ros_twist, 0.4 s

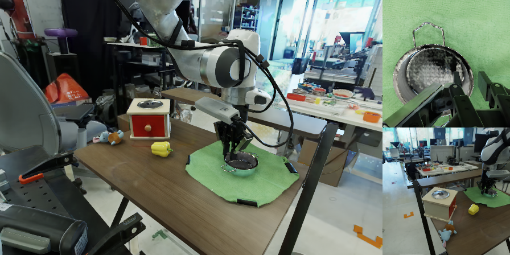R 742 -19 34, -1 0 -100, 15 99 0, 29. Camera 244 -343 379, 65 64 -41, 72 -70 3

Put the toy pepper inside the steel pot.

twist: {linear: {x: -0.006, y: 0.011, z: 0.085}, angular: {x: 0.00, y: 0.00, z: -0.07}}
gripper: {position: 0.028}
